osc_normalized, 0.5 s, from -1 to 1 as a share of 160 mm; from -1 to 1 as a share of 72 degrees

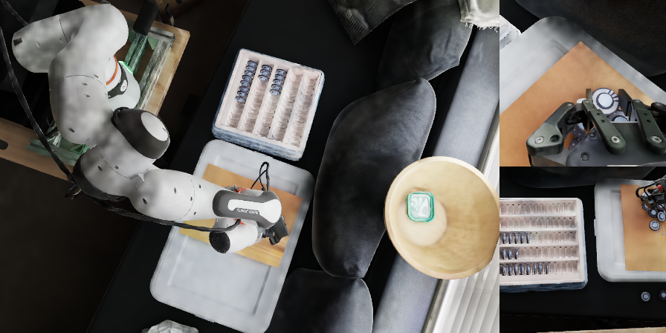R 603 -169 -169, 41 40 -82, 67 -74 -3, 42. Camera 553 -318 1200, -7 20 -98, 94 34 0

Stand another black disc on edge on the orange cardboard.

[-0.119, 0.023, 0.230, -0.104, -0.109, 0.307, 0.96]
